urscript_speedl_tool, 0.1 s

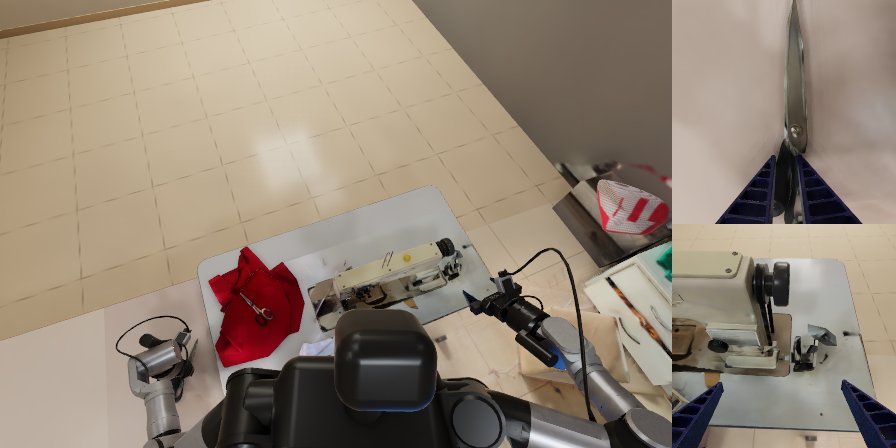R 463 1032 342, -33 58 74, 91 0 40, 103. L -529 1276 115, -10 99 4, 97 10 -20, 21. Camera 1290, 1 88 48, 100 -1 0

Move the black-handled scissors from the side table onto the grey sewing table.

speedl(in_tool([0.000, 0.000, 0.000, 0.00, 0.00, 0.00]), a=5) # right
rq_move(0) # right
speedl(in_tool([0.007, 0.008, -0.192, -0.09, 0.02, -0.02]), a=5) # left
rq_move(255) # left
